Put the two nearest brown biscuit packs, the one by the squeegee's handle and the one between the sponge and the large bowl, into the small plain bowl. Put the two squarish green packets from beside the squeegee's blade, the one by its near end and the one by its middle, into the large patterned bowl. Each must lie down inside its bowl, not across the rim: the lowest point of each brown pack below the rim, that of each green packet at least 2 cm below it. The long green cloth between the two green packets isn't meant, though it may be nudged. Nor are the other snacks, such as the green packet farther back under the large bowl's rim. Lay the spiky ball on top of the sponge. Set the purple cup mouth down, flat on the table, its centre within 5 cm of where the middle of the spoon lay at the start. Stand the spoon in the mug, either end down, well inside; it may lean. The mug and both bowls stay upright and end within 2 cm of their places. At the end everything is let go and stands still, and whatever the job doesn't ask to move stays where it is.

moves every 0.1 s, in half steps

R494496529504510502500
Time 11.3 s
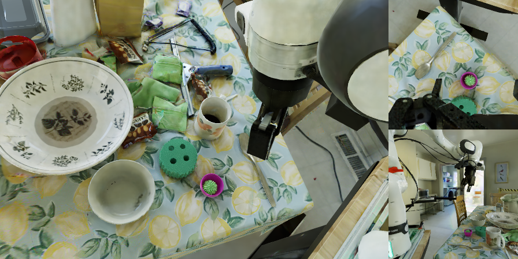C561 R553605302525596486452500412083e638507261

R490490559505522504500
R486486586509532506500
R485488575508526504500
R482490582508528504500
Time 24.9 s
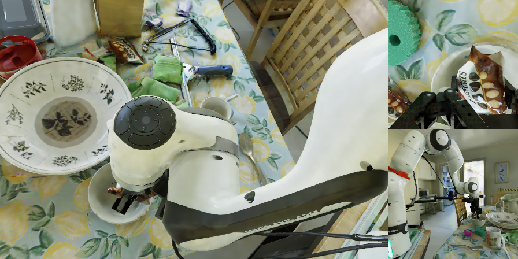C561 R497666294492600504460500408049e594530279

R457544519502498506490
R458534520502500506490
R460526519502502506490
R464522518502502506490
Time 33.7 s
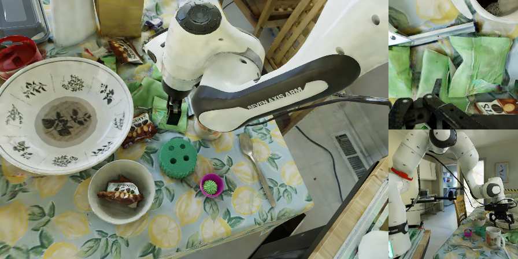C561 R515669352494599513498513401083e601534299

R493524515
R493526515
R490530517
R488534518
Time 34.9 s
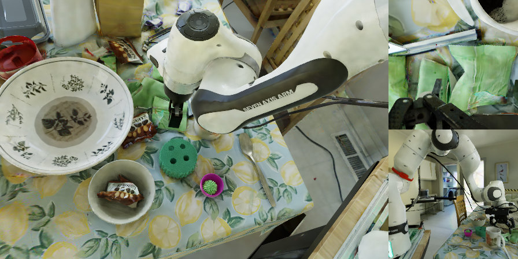C561 R517675353495599511498511401083e599537301

R477536519505500504500
R478534518505500504500
R477536516505498504500
R477538516505498504500
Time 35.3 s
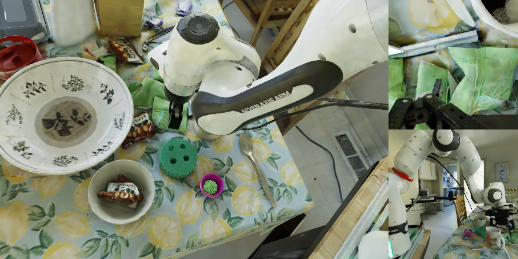C561 R517677353495599511497511401083e599539302

R476536517505498504500
R476534517507498503500
R476532515507498503500
R476530515507498503500
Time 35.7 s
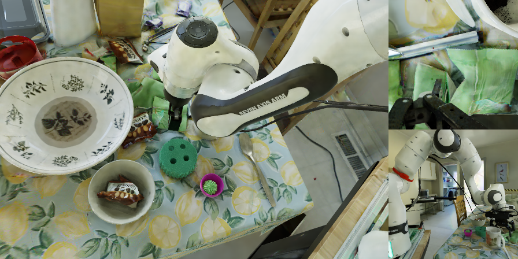C561 R517680353495599511497511401083e598540302

R477528512507498503500
R478528513507500503500
R478528513507500503500
R478528513507500503500
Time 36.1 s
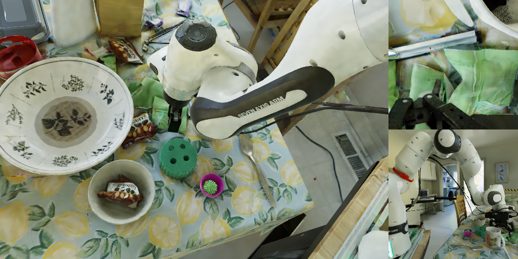C561 R517681353495599511498511401083e597541302

R478528513507500503500
R478528513507500503500
R479528515507500503500
R479528515507500503500
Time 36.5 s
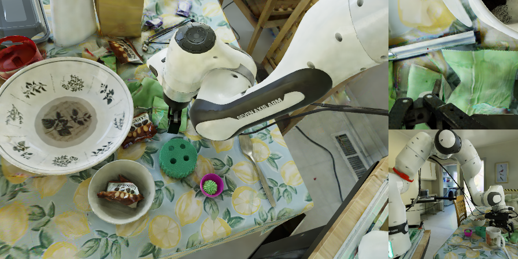C561 R517682352495599511498511401083e597541302

R479528515507500503500
R479530515507500503500
R479530515507500503500
R479530515507500503500
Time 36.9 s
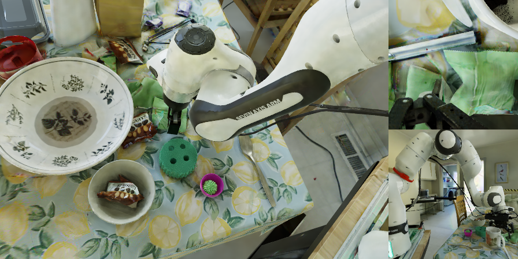C561 R517683352495599511498510401083e596542303

R479530515507500503500
R479530515507500503500
R479530515507500503500
R477528516507500503500
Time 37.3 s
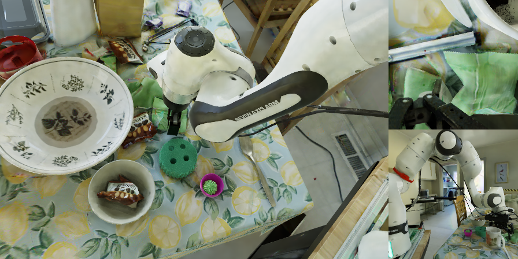C561 R517684352495599510498510401083e596543303

R477528516507500503500
R477528516507500503500
R480528517507500503500
R480530517507500503500
R480532517507500503500
R500500500500500500500
hold
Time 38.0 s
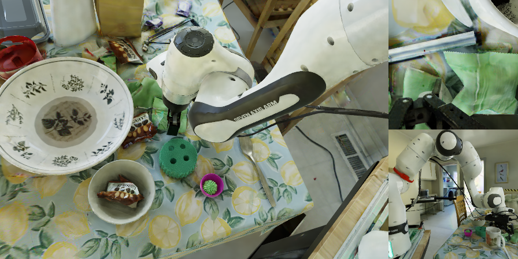C561 R517685352495599510498510401083e596543303

hold
hold
R500500497
R500500493
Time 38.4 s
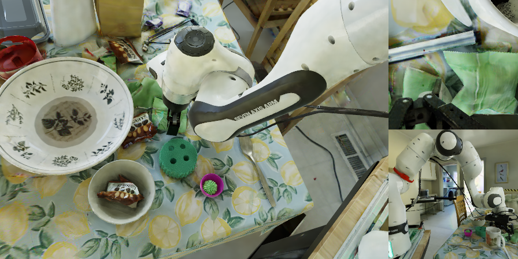C561 R517685352494599510498510400083e596543303

R500500490499500498500
R502500489497500500500
R502502489492500499495
R505504489487500499495
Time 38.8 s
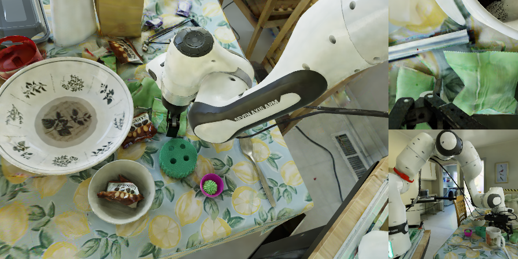C561 R516685350494600508498508400080e597543304

R504504495487500499495
R502508499486500500500
R497508502490500500500
R495508503493500500500
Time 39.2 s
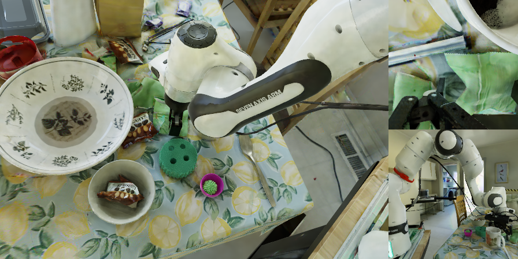C561 R518684350495600503498502400076e599543306

R492508506
R489508505
R489508508497500500493
R489506508497500500493
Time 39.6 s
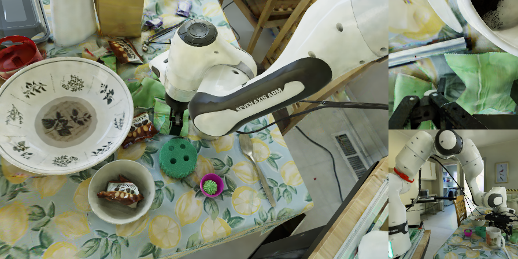C561 R518684350495600502498502400072e599543307

R488506511498500501475
R491512509498500501480
R493514507497500500484
R496520501497500500493
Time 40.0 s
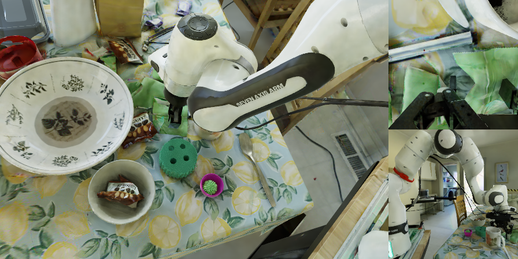C561 R517681352494600503498503400051e600542306

R496528498
R498530497
R498530497
R498530497
R498530497
R498530497
R498520497496500498510
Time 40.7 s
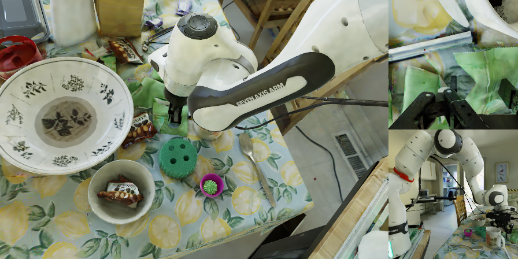C561 R517681351494600503498503400052e600542306

R498512497496500498510
R496498498497500500530
R491480501498500501523
R483452493500492503522
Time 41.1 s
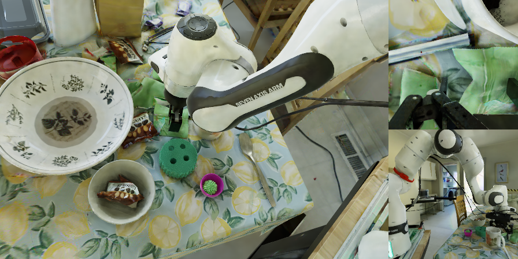C561 R517682351495600502499502400075e600542306

R477426485502482503513
R481432487501484502500
R490448490501490502500
R501470494
